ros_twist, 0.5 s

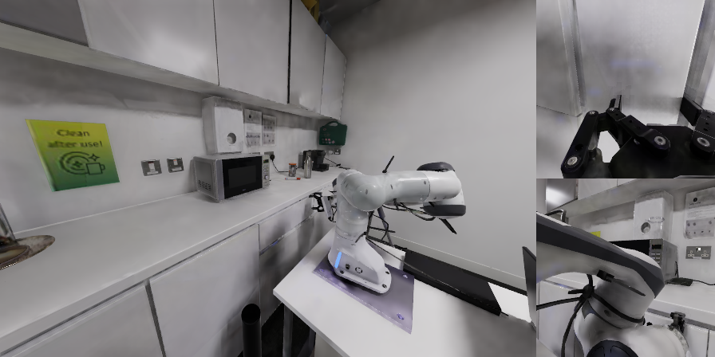R 370 -368 -98, 94 3 -33, 33 2 95, 85. Camera -139 627 353, 67 -70 -24, -72 -69 0

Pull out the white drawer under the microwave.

twist: {linear: {x: 0.021, y: 0.000, z: -0.002}, angular: {x: 0.01, y: 0.00, z: 0.01}}
gripper: {position: 0.085}
